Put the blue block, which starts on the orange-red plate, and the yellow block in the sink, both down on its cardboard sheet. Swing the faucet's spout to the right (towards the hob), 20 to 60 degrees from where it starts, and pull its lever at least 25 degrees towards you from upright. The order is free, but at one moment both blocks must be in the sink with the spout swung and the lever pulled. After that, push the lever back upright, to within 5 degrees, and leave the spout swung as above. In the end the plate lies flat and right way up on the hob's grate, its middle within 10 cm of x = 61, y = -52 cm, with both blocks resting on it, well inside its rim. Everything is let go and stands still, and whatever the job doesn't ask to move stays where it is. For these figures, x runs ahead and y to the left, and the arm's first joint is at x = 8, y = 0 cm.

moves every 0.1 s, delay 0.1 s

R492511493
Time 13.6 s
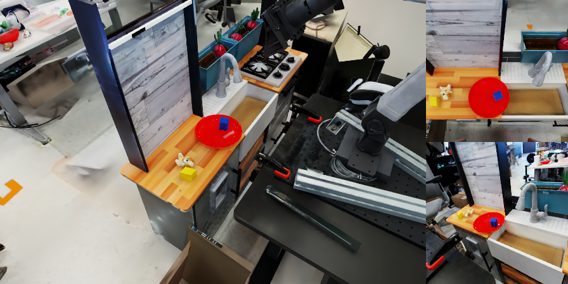C548 R543599426440570539554500584073

R485522486500498500500
R486523487
R487534485498500497494
R486537487499502497494
R482545484499502497500
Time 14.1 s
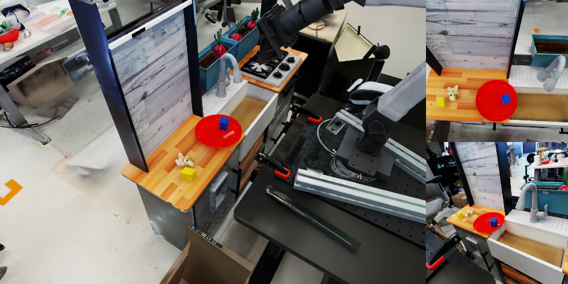C548 R538602421436568536550500587067

R485542487498502496500
R485544489498503495500
R483544489499504496500
R480550485499503496500
R486546487499503495500
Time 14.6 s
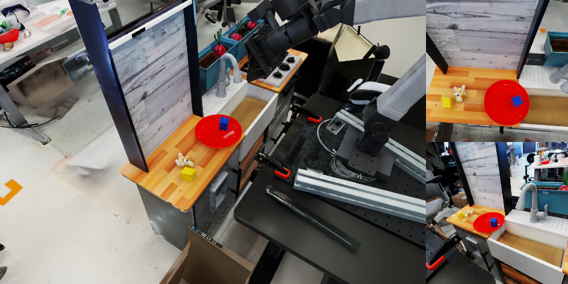C548 R530612413436568535547500588067

R487545489499503496493
R485544488499503497493
R482549484499502497500
R487546486499502496500
R488546487499503496500
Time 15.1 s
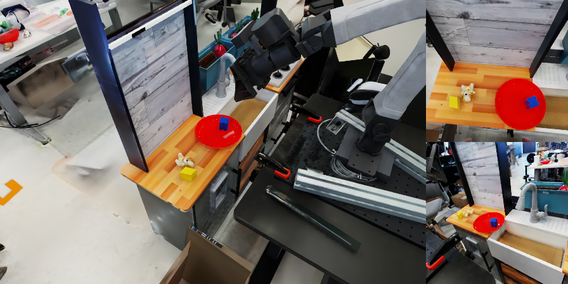C548 R522624406436569533546500589060

R487544487500503496500
R484549483500502496500
R490545486500502495500
R491545487500502496493
R489545487500503497493
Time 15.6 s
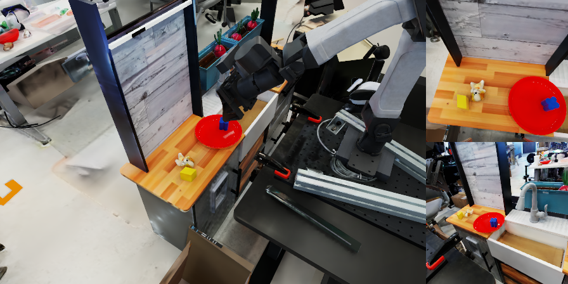C548 R514635399436570531544500590058

R487551483500502496500
R492546486500502495500
R490543487500502496500
R485538487
R480541484500501499500
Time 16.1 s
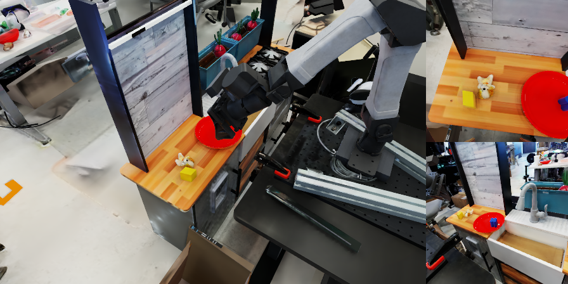C548 R509649393438572530543499590053

R483534486
R483534486500501500492
R483532488501502500492
R483533487
R488533488
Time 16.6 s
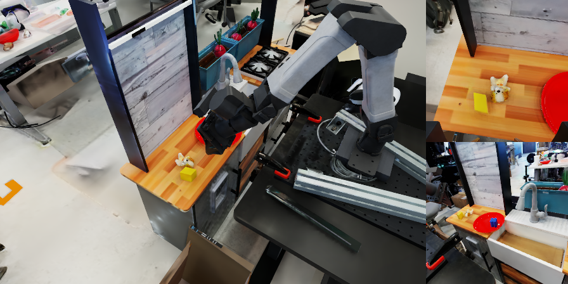C548 R500660386436572529541500591045

R493528492
R495525495500502498500
R496523496
R498523496501502497500
R500524496501502497500
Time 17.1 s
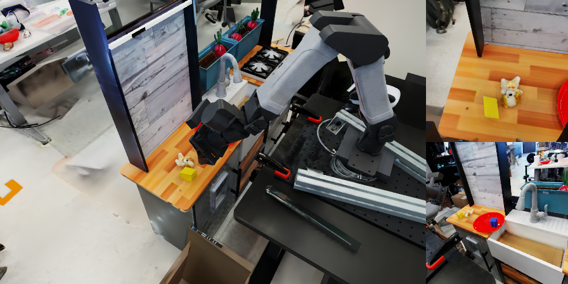C548 R496665383436571528541500591045

R502524496501501497500
R502524497501501496500
R502524497501502496500
R502522497501502497500
R505520498501502496500
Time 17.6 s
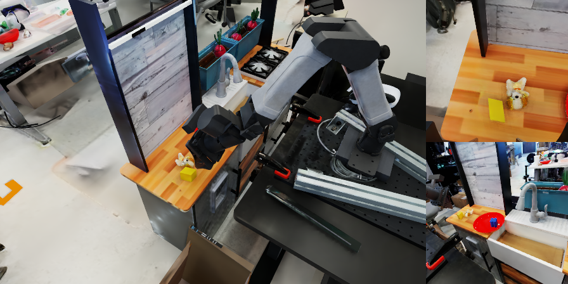C548 R494667381435571528540500592045

R507519500501502496500
R507518501501502496500
R508519502501502496500
R508519502501502496500
R508517501501502496500
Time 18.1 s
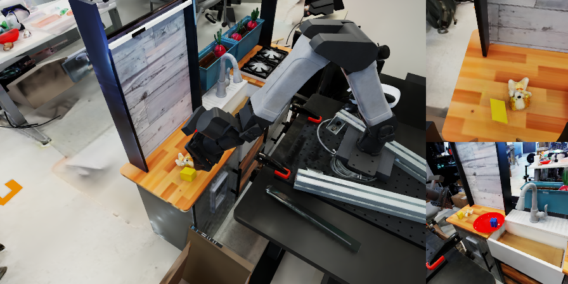C548 R493669381436571528541500591045

R505510501
R503503500
hold
hold
R497511502
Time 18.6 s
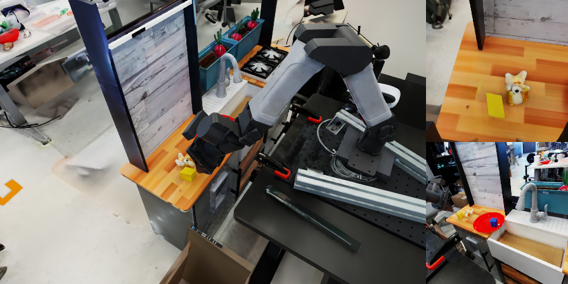C548 R495672381438572530542498591045

R492522505
R486532508
R484533510
R484523510
R481514511499500503500
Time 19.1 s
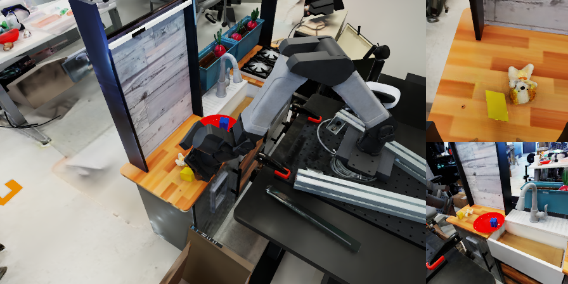C548 R493684382441574531543497590045

R480508509499499504500
R480508508499499503500
R486508507
R490509506
R492508506
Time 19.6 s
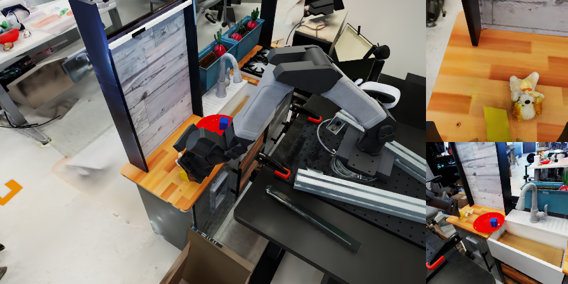C548 R487688384439573532545498590045

R492508506500497500500
R491507506500497500500
R491507506499497500500
R493505506499497500500
R496504505499497500500
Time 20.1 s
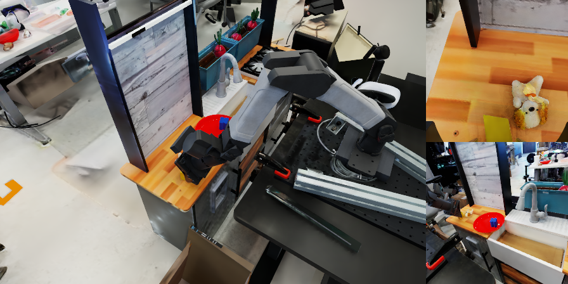C548 R485690385439573532545498589045

R498503505500497500500
R498502503500496500500
R498502503500496500500
R498502503500496499500
R499503503
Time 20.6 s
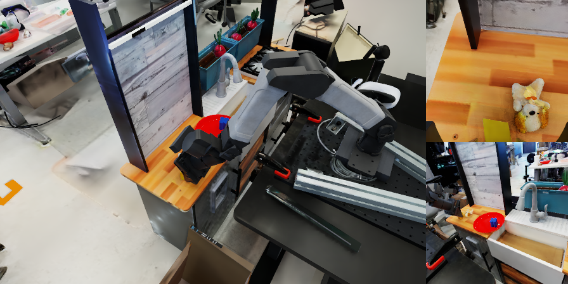C548 R484690385438572531544499590045

R499502502
hold
hold
hold
hold
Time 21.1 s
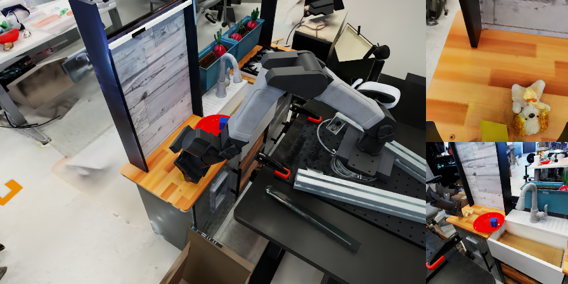C548 R484691386439573530542498591045

hold
hold
R501500500500501500469
R501500500500501500469
R501500500500501500482
R501500500500501500491
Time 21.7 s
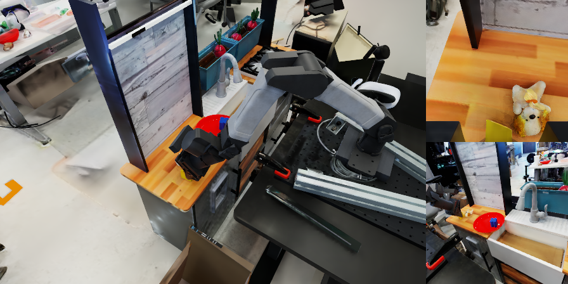C548 R484691386438573530542498591024

R501500500500501500491
R501500500500501500491
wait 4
R498490501
R495480501
R497469501
R498458502
R510446513
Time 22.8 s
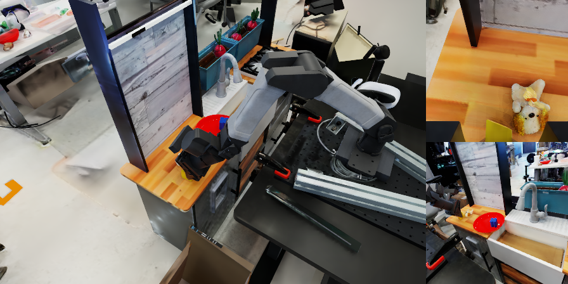C548 R484691386440574530542497591024

R521437525500502503490
R531446534500503502490
R532461538
R532473535
R524482521500497499490
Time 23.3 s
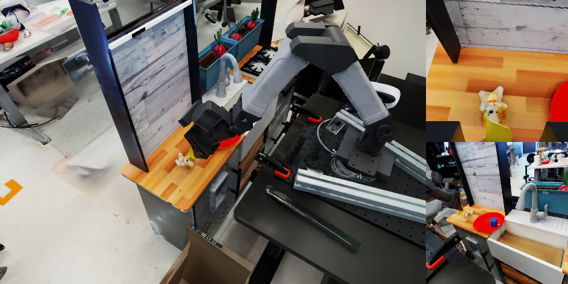C548 R493675397440573534548498588024

R519482520500497501490
R515481524500497503490
R519480531500497504490
R514480528500497505490
R512481528501497506490
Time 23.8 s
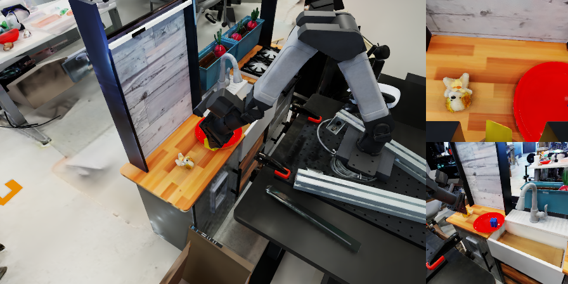C548 R504675408445576535550497586024

R511481527501496506490
R515482530501496506490
R511481526501496506490
R511481527502496506490
R511481527502496506490
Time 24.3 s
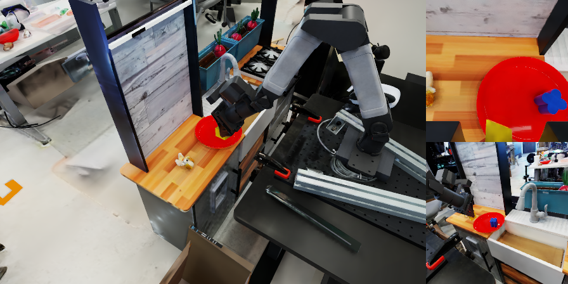C548 R513675421446576536553498585024

R515482532502496506490
R511482527502496505490
R512483528502496505490
R512483527502495505490
R516484531502496506490
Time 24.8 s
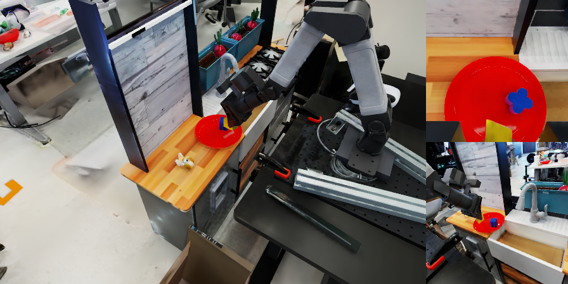C548 R521675433446576536555499584024

R513484527503497505490
R513484527503497505490
R513484527503496505490
R516485531503496505490
R514485528503497504490
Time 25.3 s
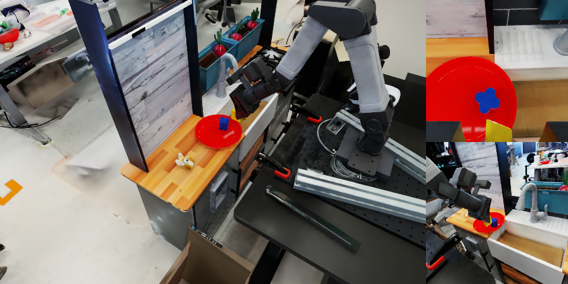C548 R529675445447576538558500582024

R514487528503497504490
R512488528503497504490
R514489533503497504490
R511489530503498503490
R511491532503498503490
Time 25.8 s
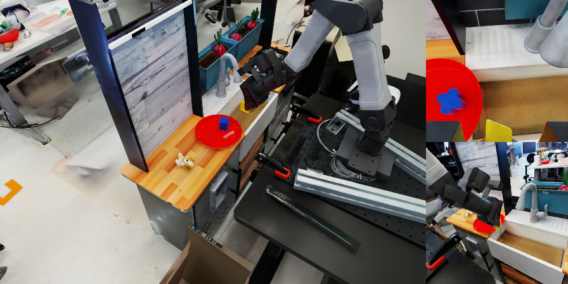C548 R538674458448575541562500578024

R512495531502498502490
R518500533501498501490
R517503526
R518504524499498499490
R518505524499498499490
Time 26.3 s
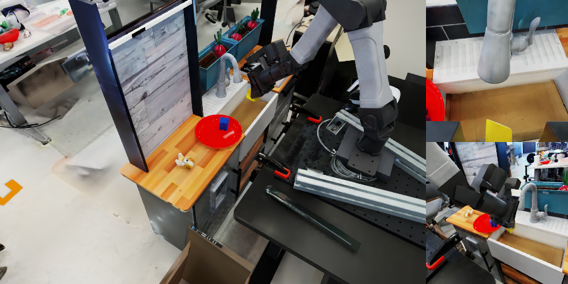C548 R544673471448572546566499576024

R521506529498499499490
R519506522
R519509522497499498490
R517512522497497498490
R518515527497497499490
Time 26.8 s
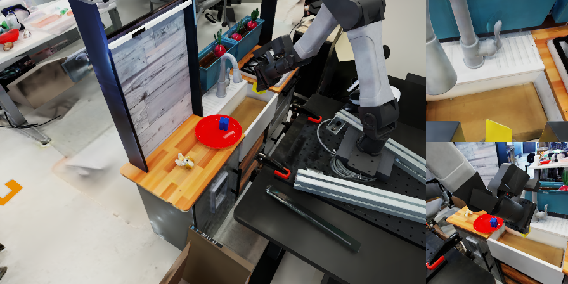C548 R550675484449571549568499573024

R517513520497497499490
R514517520497497499490
R508522520497495499490
R505527525497495499490
R498533519496495499490
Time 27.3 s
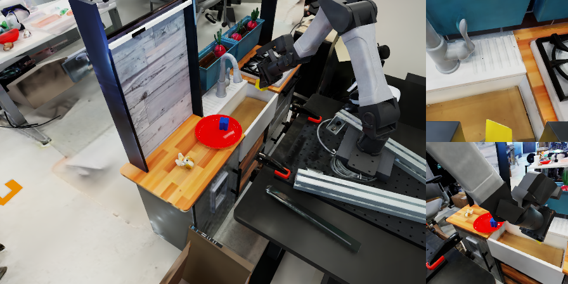C548 R555681497450571550569499572024

R491536512496495499490
R485533504497495499490
R481534501497495499490
R474534500497495499490
R474529502498496499490
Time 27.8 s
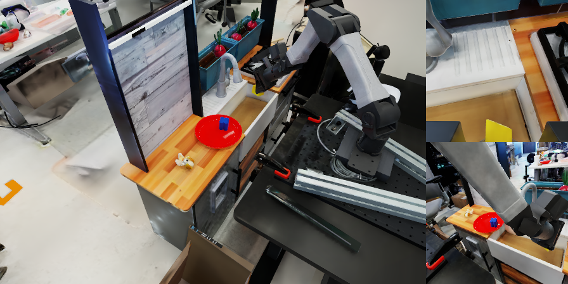C548 R552694503450572548569500573024

R477529502498497499490
R483529501
R488528502
R493527499497501499490
R495524497496501499490
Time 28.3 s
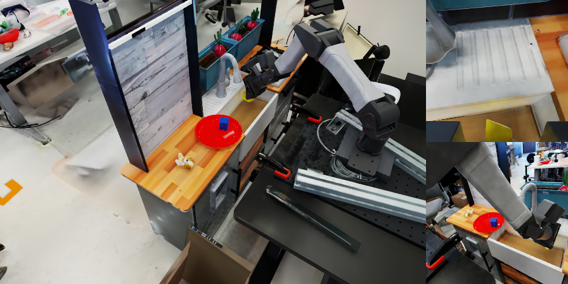C548 R543706506447571547566499575024

R496520497497501499490
R496515497497500499490
R497512496
R497511497
R497512496
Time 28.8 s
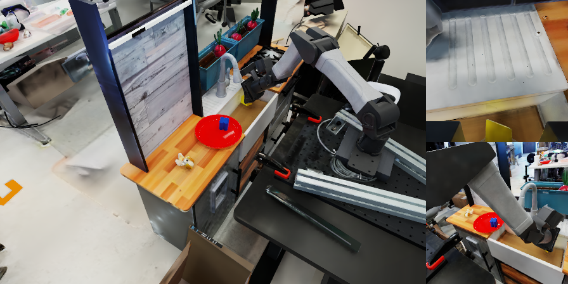C548 R542711507447571547566499575024

R498514495497500499490
R498515493496500498490
R499513493497500498490
R499509493497500499490
R499506494497500499490
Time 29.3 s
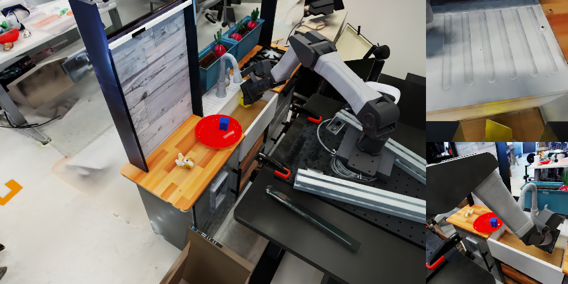C548 R541714507448571547566499575024

R499505495497500499490
R499505495497500499490
R499505494497500499490
R500505493497500499490
R500505494
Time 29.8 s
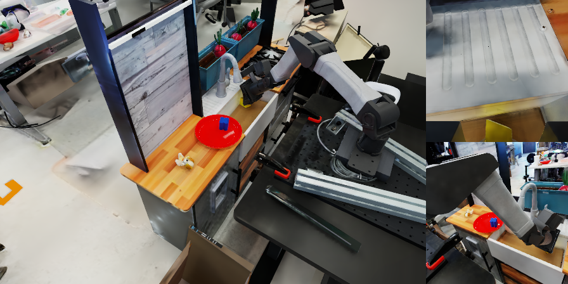C548 R541714507448572546566500575024

R501504496
R501503498
hold
hold
R501500500500500500523
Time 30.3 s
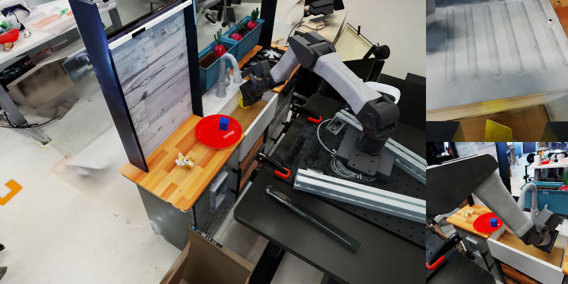C548 R541715506448573545566501575024

R501500500500500500523
R501501500500500500518
hold
hold
hold
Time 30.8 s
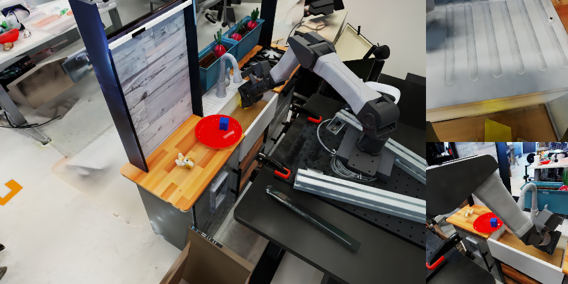C548 R541715506448573545566501575048

R499489503
R497479506
R501468505
R503455507
R514439508
R524426511504501502500
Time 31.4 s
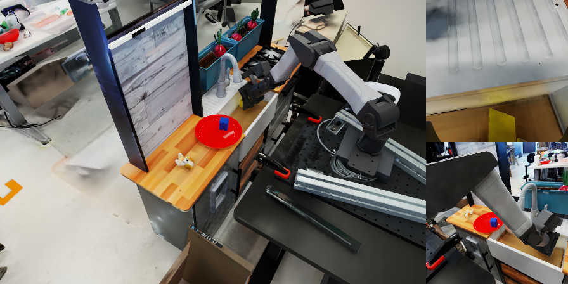C548 R543714503450576541566503575047

R534417510506501503500
R526434512507500503500
R526437504506498502500
R518441485505494501500
R517438466503492501500
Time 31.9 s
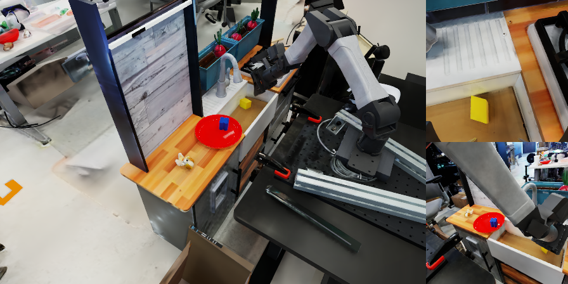C548 R556694502452576545570502571047

R504442463504491501500
R493450468505491502500
R486461468506491502500
R485472472505492502500
R480474472505491501500
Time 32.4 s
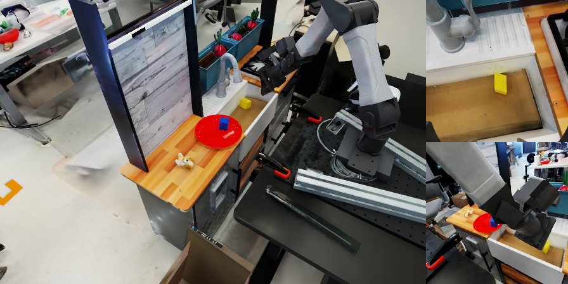C548 R558683484451579538565504576047

R477470477507491501500
R475465475507490501500
R479467483508492501500
R478471482507491500500
R478476478505491498500
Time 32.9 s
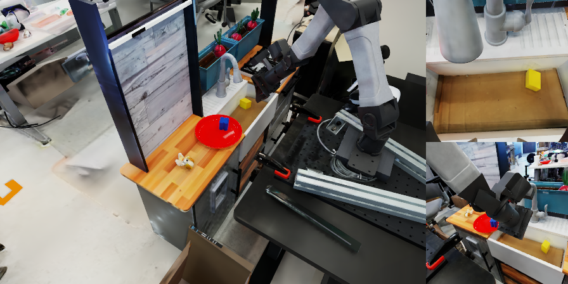C548 R550679473448579532557504582047

R476479471503489496500
R480480476502491496500
R480481475502490496507
R479482476501490495507
R474480475502488494505
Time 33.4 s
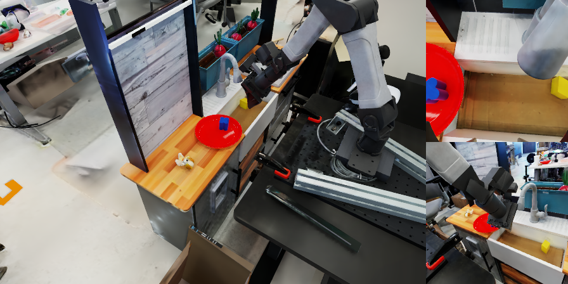C548 R541678462449582525547503588052

R476477484503490497500
R474476485504489498500
R477478486503490497500
R478478487503490497500
R477479487503490498500
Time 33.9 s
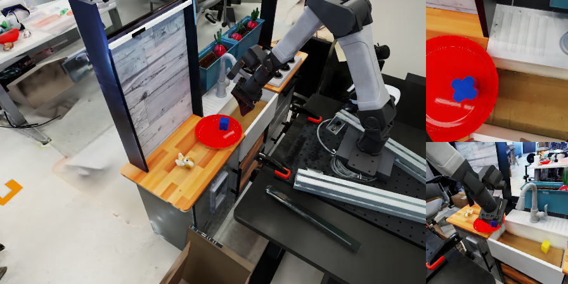C548 R531677451453587515535503593055

R483483489503491498500
R489486492502493498505
R492487495502494498505
R492488496503495499500
R491489496503495499500
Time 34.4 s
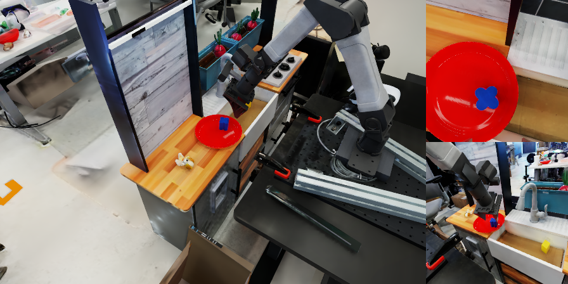C548 R526675447454588511529503596059

R491491495502494499500
R491490496502494499500
R491492497502495499500
R494494497502495499500
R497496498502496499500
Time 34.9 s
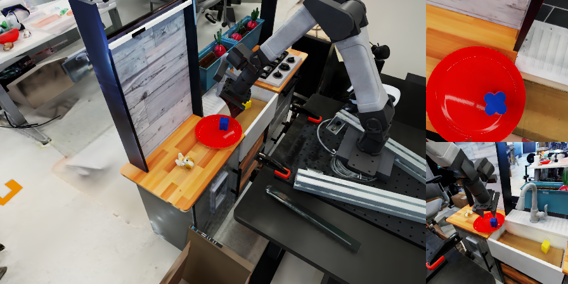C548 R523673445455589510526502597059

R499498500502497499500
R500498501502497500500
R499497502502497500500
R499497501502497500500
R499497501502497500500
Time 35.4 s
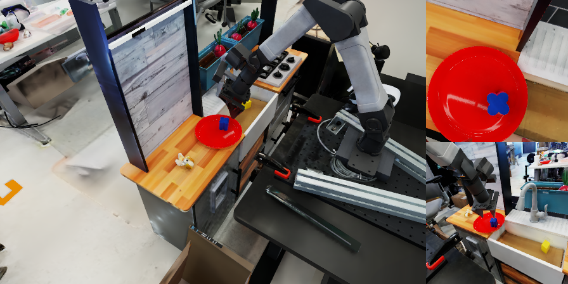C548 R523673444455589509524502597059

R499497501
R499497501
R499497501
R499497501
R499497500
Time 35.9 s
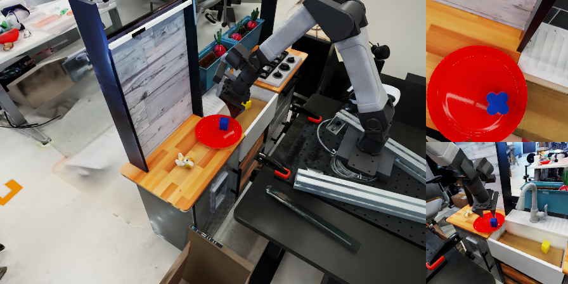C548 R523673444456589509522501597059

R499497500
R499498501
R499498501
R499498501
R494508503501499503500
R489518504501497505500
R483529506501496506500
R479536506501496506500
R480531505501496506500
R478524504501496507500
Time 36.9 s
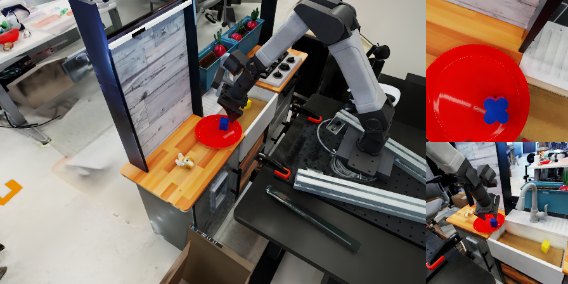C548 R522682445456589509520500598059

R476517505502496508500
R476516506502497508500
R481515504501497507500
R485515502500498505500
R486514501500498505500
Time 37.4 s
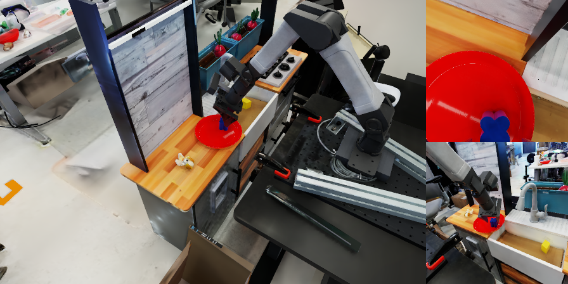C548 R517686446452587510519499598059

R486514500500498505500
R486514500500498504500
R487515500499498504500
R489513500499499504500
R492510499499499504500
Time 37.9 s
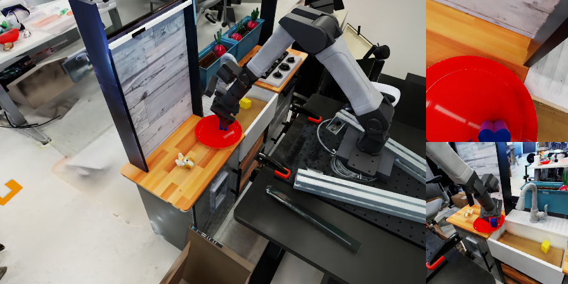C548 R514689447452587510518499598059

R493509498499499504500
R493508498499499504500
R493509498499499503500
R494509498499499503500
R495507498499499503500
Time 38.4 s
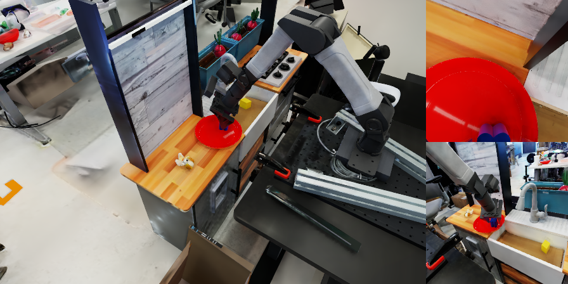C548 R514690447451587509517499598059

R496504498
R497500500
hold
hold
R503502499
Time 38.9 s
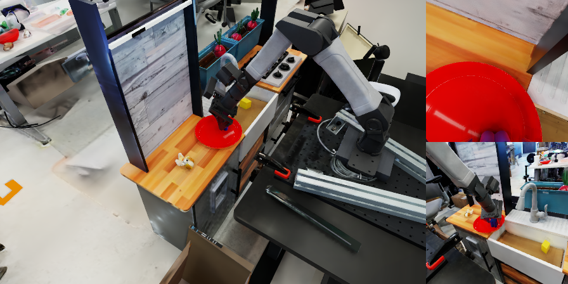C548 R512691447448585509516500599059

R503502499
R503502499
R503502499
R503502499
R503502499
R503502499
R503502499499501499463
R503501499499501499463
R503502499499501499475
R503502499500501499490
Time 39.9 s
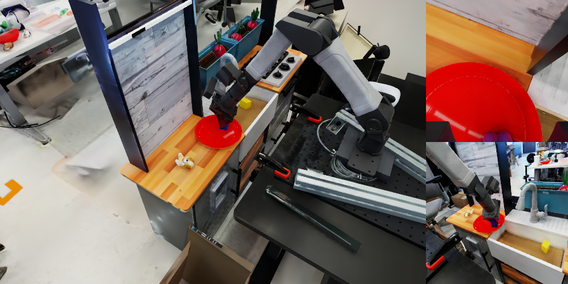C548 R512691447448585508516500599033

R503502499500501499490
R503502499500501499490
R503501499
R503502499
R503502499
R503501499
R502501499
R502501498
R502501499
R502501499
R502501499
R502501499
R502501499
R502501499
R502501499
R500492500
R498482502
R499472502
R501461502
R514456504500503501490
